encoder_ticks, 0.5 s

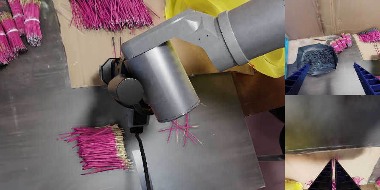R joints -92 -17 108 -80 -65 54 -154, 389 9 17, 22 -1 -98, 27 96 5, 8. L joints 24 36 28 -142 55 58 97, 352 328 237, 81 -20 -56, -26 -97 -3, 103. Camera 226 141 715, 13 -21 -97, -37 -92 15
1006,1854,3272,1140,1307,2666,292,8,2321,2462,2361,437,2678,2705,3153,103

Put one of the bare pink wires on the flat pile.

992,1800,3231,999,1308,2739,542,7,2321,2462,2361,437,2678,2705,3153,103
